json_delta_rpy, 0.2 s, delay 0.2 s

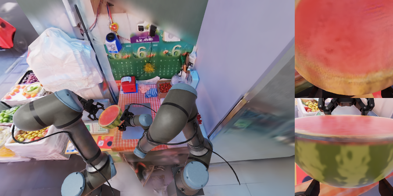R 419 118 247, 40 65 -65, 89 -45 10, 88. L 495 265 223, -29 -73 -62, -89 45 -10, 88. Camera -104 -66 1166, 62 -3 -78, -8 -100 -2

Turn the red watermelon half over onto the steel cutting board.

{"right": {"position": {"x": -23.1, "y": -15.5, "z": 5.1}, "rotation": {"roll": 0.8, "pitch": -0.1, "yaw": -5.7}}, "left": {"position": {"x": -10.2, "y": -27.0, "z": -0.2}, "rotation": {"roll": 0.5, "pitch": 0.6, "yaw": -5.7}}}
